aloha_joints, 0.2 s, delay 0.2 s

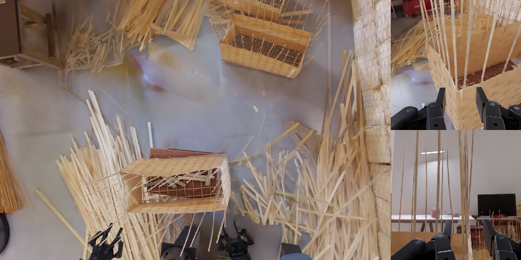R joints 21 -120 -138 166 20 -88, 289 49 251, 87 35 34, 37 -93 0, 38. L joints 156 -114 151 -146 -153 68, 207 479 242, 87 -23 -43, -26 -97 0, 38. Camera 633 25 1263, -2 18 -98, 10 -98 -18
[2.717, -1.982, 2.632, -2.551, -2.665, 1.190, 0.43, 0.364, -2.098, -2.417, 2.901, 0.351, -1.544, 0.43]

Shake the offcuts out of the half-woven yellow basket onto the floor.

[2.530, -1.911, 2.680, -2.963, -2.579, 0.855, 0.44, 0.169, -2.248, -2.352, 2.509, 0.405, -1.033, 0.43]
